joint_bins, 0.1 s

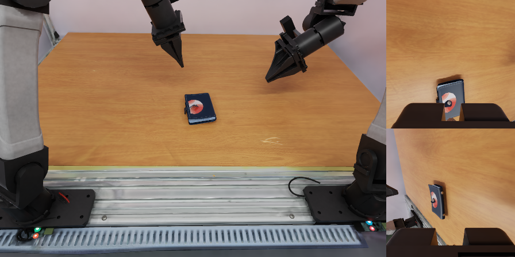R joints -3 117 83 -66 -52 -10, 310 -193 96, -6 79 -61, 1 -61 -79, 6. L joints -29 117 103 -60 16 -33, 331 41 127, 9 -37 -92, 1 -93 37, 0. Camera -196 31 425, 70 -3 -71, -3 -100 2

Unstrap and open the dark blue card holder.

128 128 128 128 128 128 26 128 128 128 127 127 127 0
